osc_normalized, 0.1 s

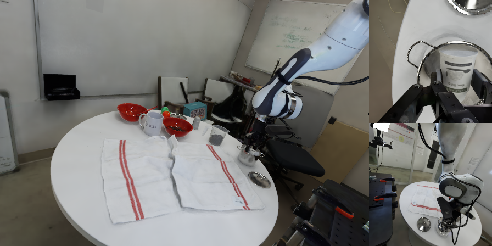R 483 -333 63, -3 0 -100, 37 93 -1, 39. Camera 256 511 473, 56 -72 -41, -69 -68 25

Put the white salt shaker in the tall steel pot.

[-0.002, 0.001, -0.011, 0.000, 0.000, 0.000, 1.00]
